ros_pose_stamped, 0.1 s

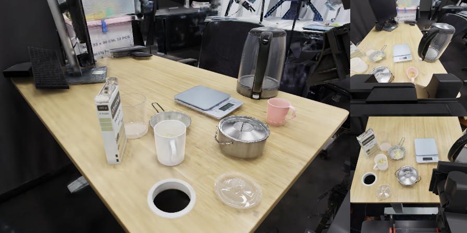R 271 -31 167, 85 -10 -51, -11 -99 1, 50. Camera 131 534 348, 65 -58 -49, -67 -74 -2
pose: {position: {x: 0.2707, y: -0.0312, z: 0.1665}, orientation: {x: 0.867, y: -0.047, z: 0.494, w: 0.031}}
gripper: {position: 0.0499}

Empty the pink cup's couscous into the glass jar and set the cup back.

pose: {position: {x: 0.2592, y: -0.0441, z: 0.1291}, orientation: {x: 0.852, y: -0.061, z: 0.519, w: 0.040}}
gripper: {position: 0.0406}
